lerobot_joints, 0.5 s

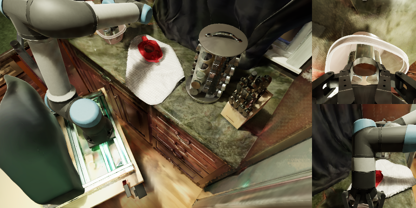R joints -145 -76 103 -113 -62 81, 299 509 99, -32 35 -88, -74 -67 0, 41. Camera 115 -449 834, 21 44 -87, 90 -43 0
{"j1.pos": -145.5, "j2.pos": -76.2, "j3.pos": 103.2, "j4.pos": -112.8, "j5.pos": -62.0, "j6.pos": 81.2, "grip.pos": 48}

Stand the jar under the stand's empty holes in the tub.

{"j1.pos": -145.5, "j2.pos": -76.2, "j3.pos": 103.5, "j4.pos": -112.8, "j5.pos": -62.0, "j6.pos": 81.2, "grip.pos": 7}
